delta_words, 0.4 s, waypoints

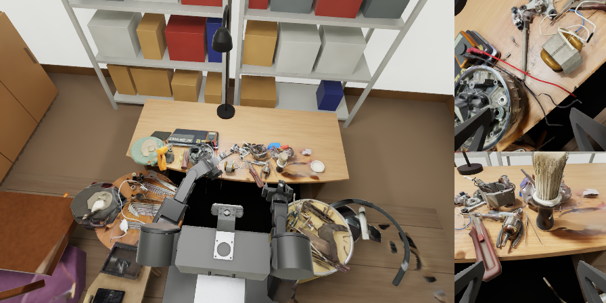R 277 1205 603, 8 39 92, 100 3 -10, 99. L -46 1177 703, 24 79 56, 59 35 -73, 87. Camera 1283, 2 83 56, 100 -2 0

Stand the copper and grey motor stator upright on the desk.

R right 0 L right 70 down 6 away 24 tipnear 14 cw 19 tipleft 18 open 1
